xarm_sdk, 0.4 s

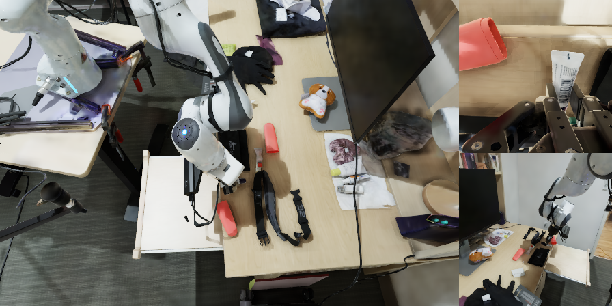R 597 -269 36, 32 9 -94, -27 96 1, 19. Camera 638 -613 919, -8 44 -89, 98 18 0
arm.set_servo_cartesian([596.9, -269.4, 36.0, 179.6, 19.3, -164.4])
arm.set_gripper_position(183)

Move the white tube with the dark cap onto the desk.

arm.set_servo_cartesian([605.2, -276.5, 22.4, 179.8, 19.9, -165.2])
arm.set_gripper_position(0)
